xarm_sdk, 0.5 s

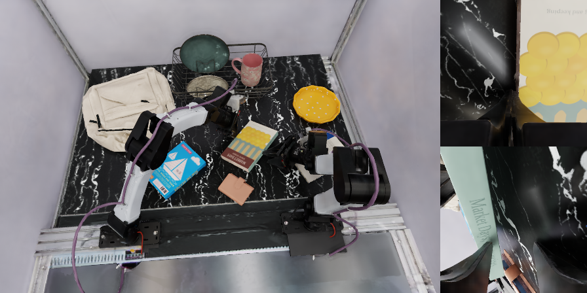R 247 -198 28, 55 62 -55, -37 -41 -83, 44. L 358 -83 17, 14 -59 -79, -59 -69 41, 0. Camera -188 -5 932, 48 -1 -88, -7 -100 -2
right.set_servo_cartesian([247.3, -198.4, 28.1, -123.6, 0.4, -42.0])
right.set_gripper_position(427)
left.set_servo_cartesian([358.2, -83.2, 17.3, 152.5, -26.6, -27.5])
left.set_gripper_position(0)

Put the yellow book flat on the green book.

right.set_servo_cartesian([260.7, -197.5, 46.5, -116.2, -1.8, -43.3])
right.set_gripper_position(524)
left.set_servo_cartesian([346.8, -93.6, 20.8, 149.8, -25.8, -28.8])
